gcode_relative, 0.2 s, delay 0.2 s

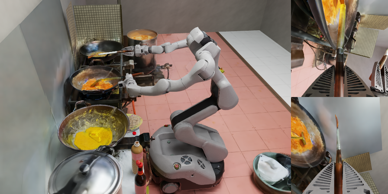R 509 -539 435, 93 -34 -16, 3 -35 94, 24. L 483 -382 272, 5 -97 -24, 23 -23 95, 27. Camera 534 1568 1382, -9 -82 -56, -99 11 0

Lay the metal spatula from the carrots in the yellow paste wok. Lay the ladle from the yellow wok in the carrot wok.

T1 G91 G1 X0.0 Y0.0 Z0.0 A0.0 B0.0 C0.0 S0.0
T2 G91 G1 X0.8 Y-0.3 Z1.1 A-0.1 B0.0 C0.0 S0.0
